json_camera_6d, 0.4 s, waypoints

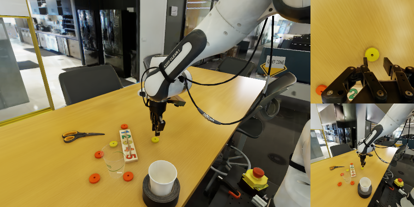R 3 129 778, -5 90 44, 33 43 -84, 40. Camera 516, 5 -90 -44
{"arm": {"position": [0.003, 0.129, 0.778], "rotation": [0.942, -0.103, 0.319, 0.332, 0.432, -0.838], "gripper": 0.040}}

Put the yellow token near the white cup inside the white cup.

{"arm": {"position": [0.002, 0.130, 0.777], "rotation": [0.940, -0.107, 0.324, 0.337, 0.430, -0.837], "gripper": 0.040}}
